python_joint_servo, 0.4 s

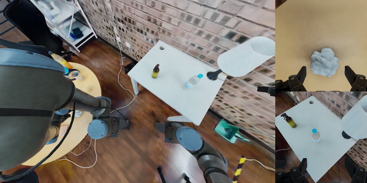R joints -127 -59 -107 -87 113 -48, 245 -499 432, 48 12 -87, 25 -97 0, 87. L joints 8 -88 -144 -38 88 229, 89 618 25, 0 0 -100, -76 65 0, 87. Camera 81 4 761, 32 7 -95, 8 -100 -5
right.servo_j([-2.219, -1.022, -1.862, -1.516, 1.967, -0.845])
right.gripper.move(0.087)
left.servo_j([0.146, -1.534, -2.512, -0.667, 1.543, 3.997])
left.gripper.move(0.087)

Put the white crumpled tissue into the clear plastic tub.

left.servo_j([0.144, -1.651, -2.549, -0.514, 1.543, 3.993])
left.gripper.move(0.085)
